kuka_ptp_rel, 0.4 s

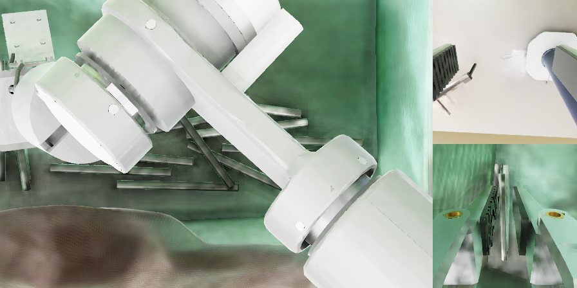R joints -13 111 -7 -26 98 63 38, 534 105 31, 4 31 -95, 12 -95 -30, 14. L joints -130 -104 88 -102 23 145 9, 450 429 149, -8 3 -100, 2 -100 -4, 74. Camera 516 -79 870, -2 5 -100, 0 -100 -5

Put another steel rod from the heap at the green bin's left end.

R: PTP_REL {A1 2.53, A2 -4.14, A3 4.39, A4 -8.12, A5 -3.99, A6 3.06, A7 4.19}
R: GRIP(19.6)
